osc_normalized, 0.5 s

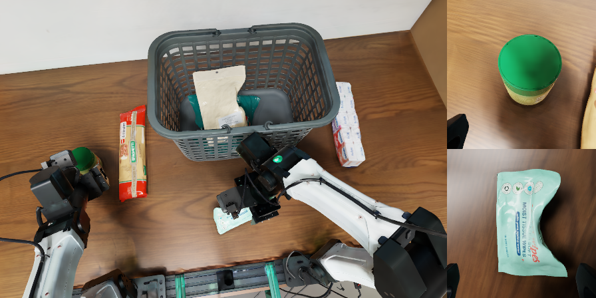R 169 -78 93, -11 32 -94, 96 29 -1, 86. L 301 345 108, 72 22 -66, 30 -96 0, 97. Camera 21 -1 830, 39 -5 -92, -13 -99 0

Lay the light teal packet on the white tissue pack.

[0.000, 0.058, -0.143, -0.005, -0.010, 0.009, -0.55, 0.000, 0.000, 0.000, 0.000, 0.000, 0.000, -0.79]
